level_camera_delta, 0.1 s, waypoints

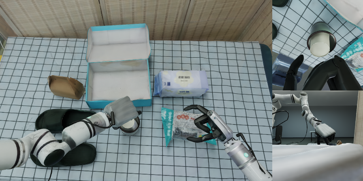R 168 647 146, -97 -23 -1, -1 1 100, 89, tips -25 76 134, -36 150 141, -31 78 85, -43 79 67, -60 77 59. L -44 720 178, 15 97 -21, 81 0 58, 71, tips 13 83 131, 28 141 148, 30 81 88, 41 81 70, 55 84 57. Camera 870, -1 92 38, 100 1 0

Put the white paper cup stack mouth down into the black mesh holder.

R500500500501499499507t500501499i500499500 L452456485500500500506t500500500i500499500
